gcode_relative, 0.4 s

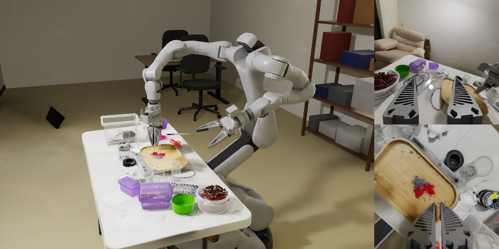R 515 -94 73, 1 1 -100, 71 -71 1, 13. L 355 255 219, 93 -1 -37, 10 -95 29, 119. Camera 958 1691 856, -32 -88 -34, -94 34 0

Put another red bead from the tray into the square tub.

T1 G91 G1 X-2.7 Y-10.2 Z-2.5 A-1.0 B0.9 C0.0 S14.7
T2 G91 G1 X0.0 Y0.0 Z0.0 A0.0 B0.0 C0.0 S118.9
